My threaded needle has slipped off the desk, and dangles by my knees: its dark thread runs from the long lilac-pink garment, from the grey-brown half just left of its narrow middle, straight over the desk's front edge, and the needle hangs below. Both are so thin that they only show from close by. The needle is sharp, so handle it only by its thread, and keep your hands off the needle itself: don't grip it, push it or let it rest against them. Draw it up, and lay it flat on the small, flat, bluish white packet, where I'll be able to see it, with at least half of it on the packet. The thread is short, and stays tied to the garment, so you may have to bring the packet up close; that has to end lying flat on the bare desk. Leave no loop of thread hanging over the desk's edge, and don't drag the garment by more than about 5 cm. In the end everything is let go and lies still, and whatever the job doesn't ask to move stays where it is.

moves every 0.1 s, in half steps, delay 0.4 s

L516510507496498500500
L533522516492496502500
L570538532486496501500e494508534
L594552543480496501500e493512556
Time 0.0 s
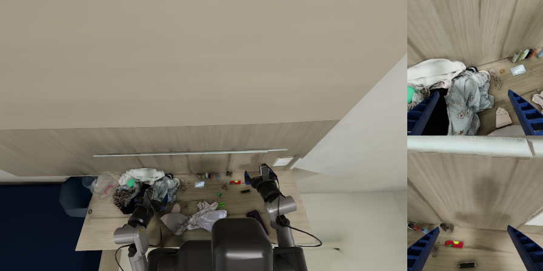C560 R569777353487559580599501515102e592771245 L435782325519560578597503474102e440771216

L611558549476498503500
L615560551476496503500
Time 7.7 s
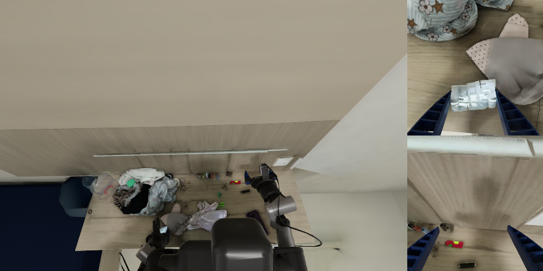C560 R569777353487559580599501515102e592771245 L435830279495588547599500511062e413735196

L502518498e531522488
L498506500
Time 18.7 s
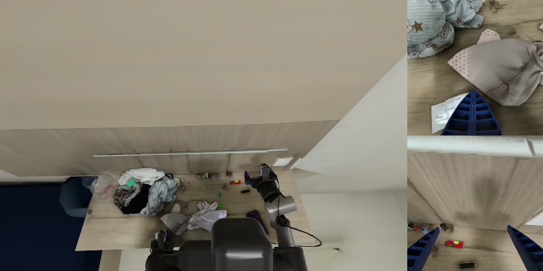C560 R569777353487559580599501515102e592771245 L442834281505565576600500493000e439741181

hold
hold
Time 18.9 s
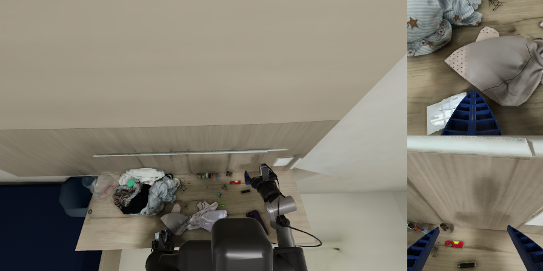C560 R569777353487559580599501515102e592771245 L443835281505565576600500493000e440742182

hold
hold
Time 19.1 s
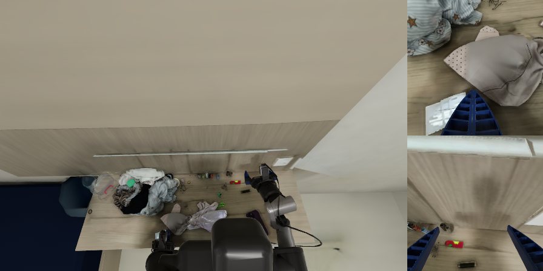C560 R569777353487559580599501515102e592771245 L443836281505565576600500493000e440742182

hold
hold
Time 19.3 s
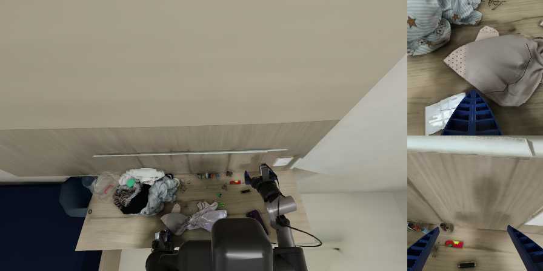C560 R569777353487559580599501515102e592771245 L443836281506564576600500493000e440742182

hold
hold
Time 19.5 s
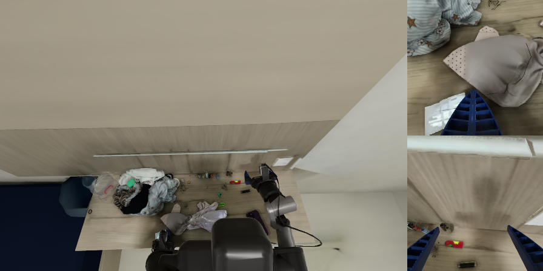C560 R569777353487559580599501515102e592771245 L444836281506564576600500493000e440743182

L500500500500500500518
L500500500500500500518
L500500500500500500513
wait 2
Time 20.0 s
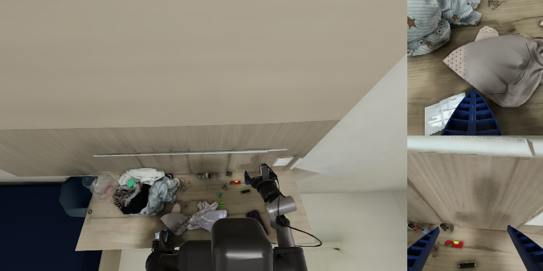C560 R569777353487559580599501515102e592771245 L444836281506564576600500493000e440743182

hold
hold
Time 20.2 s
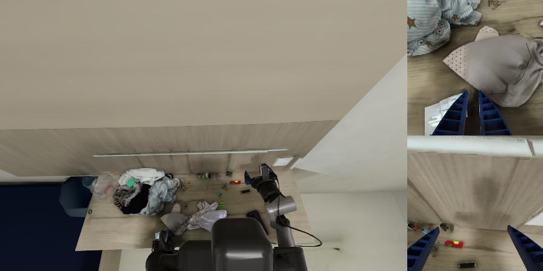C560 R569777353487559580599501515102e592771245 L444836281506564576600500493017e440743182

L499486486
L498472474
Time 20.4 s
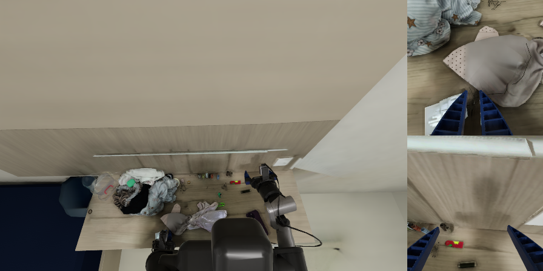C560 R569777353487559580599501515102e592771245 L444836281506564576600500493017e440743182

L496460460
L494454458
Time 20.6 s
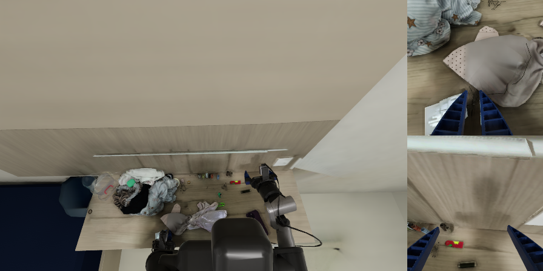C560 R569777353487559580599501515102e592771245 L444836281506564576600500493017e440743182

L495436454498498500540
L495420454498498500540
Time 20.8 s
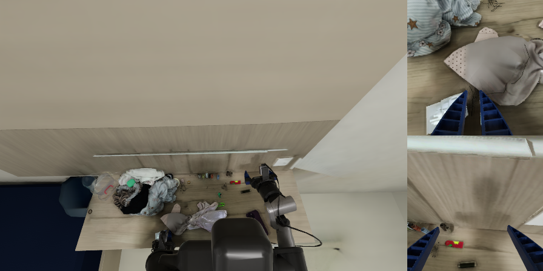C560 R569777353487559580599501515102e592771245 L444834280506564577600500492017e440741181

L494430462498500500540
L496446470498500500540
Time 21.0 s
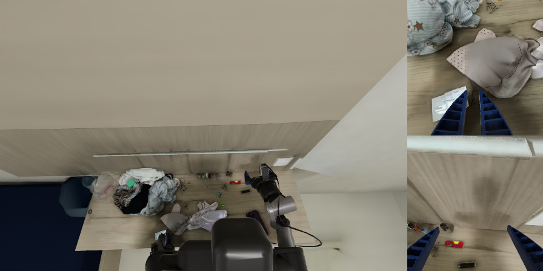C560 R569777353487559580599501515102e592771245 L444831277506564577600500492017e439737179

L499470484500500500540
L498490492500500498524
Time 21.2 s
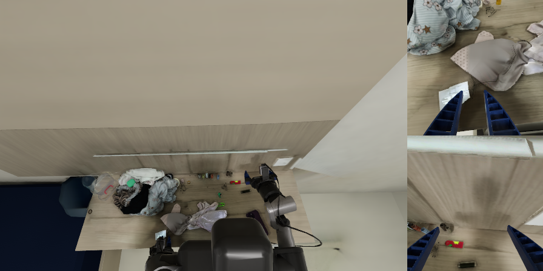C560 R569777353487559580599501515102e592771245 L443825273506564576600500492031e439730176

L498500498500500498509
hold
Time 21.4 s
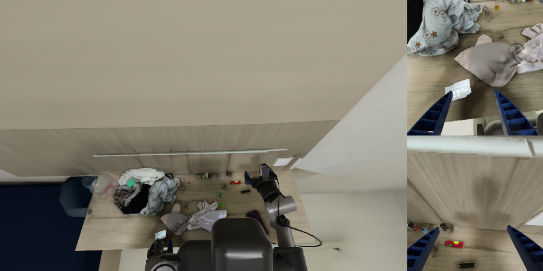C560 R569777353487559580599501515102e592771245 L443816268505565576600500492070e438719174

hold
hold
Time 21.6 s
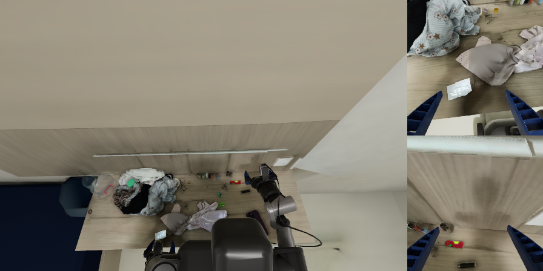C560 R569777353487559580599501515102e592771245 L443814267505564576600501493093e438716173

hold
hold
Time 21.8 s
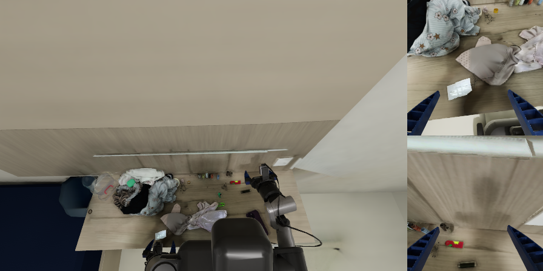C560 R569777353487559580599501515102e592771245 L442814267506564576600500492101e437716174

hold
hold
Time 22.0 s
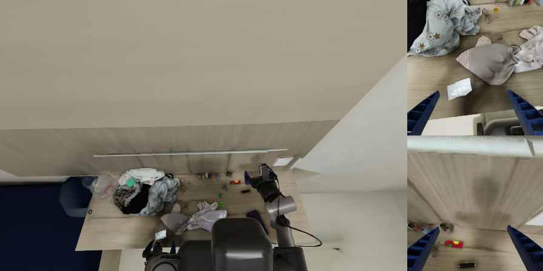C560 R569777353487559580599501515102e592771245 L442814267506564576600500492102e437716174

hold
hold
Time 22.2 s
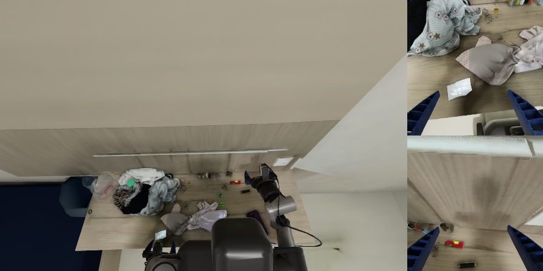C560 R569777353487559580599501515102e592771245 L442814267506564576600500493102e437716174

hold
hold
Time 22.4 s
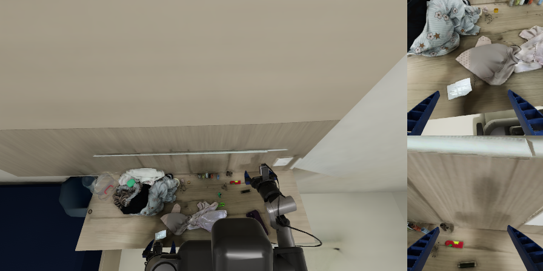C560 R569777353487559580599501515102e592771245 L442814267506564576600500493102e437716174

hold
hold
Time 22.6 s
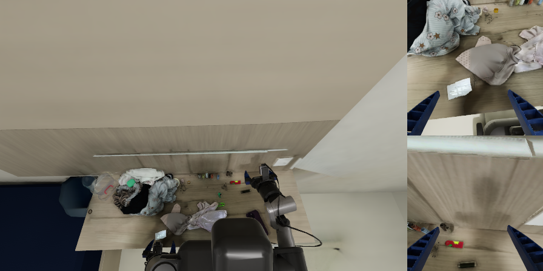C560 R569777353487559580599501515102e592771245 L442814267506564576600500493102e437716174

hold
hold
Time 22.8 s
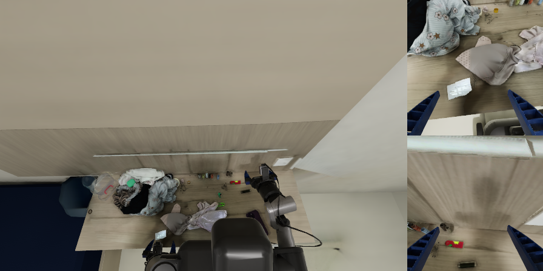C560 R569777353487559580599501515102e592771245 L442814267506564576600500493102e437716174

done
